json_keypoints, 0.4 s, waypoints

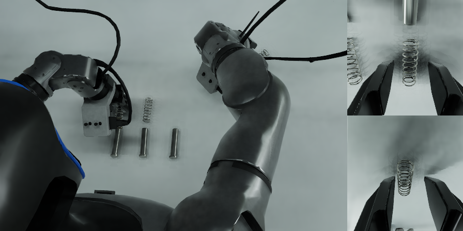R 377 -148 17, 27 -30 -91, 74 67 0, 31. L 272 128 14, -1 1 -100, -1 100 1, 37. Camera -3 -198 708, 34 26 -90, 9 -96 -25
{"right": {"points": [344.1, -112.0, 126.2, 357.9, -165.6, 16.6, 396.2, -131.2, 16.7]}, "left": {"points": [272.7, 126.3, 133.9, 271.4, 156.1, 14.2, 272.1, 99.5, 13.5]}}

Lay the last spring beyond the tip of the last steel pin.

{"right": {"points": [342.5, -115.5, 123.0, 367.1, -159.7, 13.7, 382.0, -146.4, 13.5]}, "left": {"points": [276.8, 197.1, 187.0, 253.2, 232.0, 63.8, 289.3, 137.6, 71.8]}}
